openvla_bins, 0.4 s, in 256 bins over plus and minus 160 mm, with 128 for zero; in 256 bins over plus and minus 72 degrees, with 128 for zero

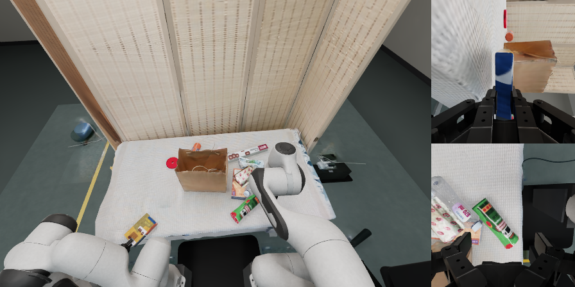R 250 225 908, 3 64 77, 3 77 -64, 85. L -452 530 1016, 60 -58 56, 4 -67 -74, 16. Camera 1165, -1 -62 -79

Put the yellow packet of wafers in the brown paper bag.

128 128 128 128 128 128 255 128 117 118 128 126 133 0
